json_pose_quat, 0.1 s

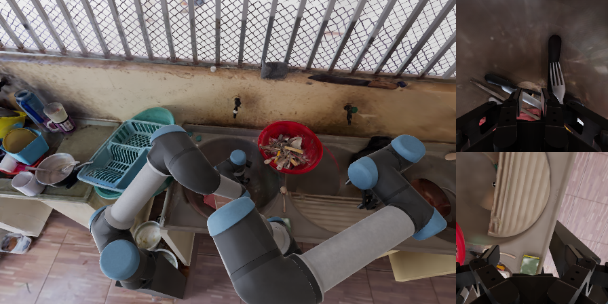R 267 -494 294, -2 3 -100, -97 -23 2, 85. L 506 -81 -151, 4 -3 -100, -46 -89 0, 26. Camera -118 -49 1072, 56 2 -83, 8 -100 2
{"right": {"position": [0.267, -0.494, 0.294], "rotation": [0.006, -0.784, 0.621, 0.020], "gripper": 0.085}, "left": {"position": [0.506, -0.081, -0.151], "rotation": [0.008, 0.971, -0.237, 0.025], "gripper": 0.026}}

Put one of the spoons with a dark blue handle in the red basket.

{"left": {"position": [0.506, -0.082, -0.157], "rotation": [0.004, 0.969, -0.245, 0.026]}}
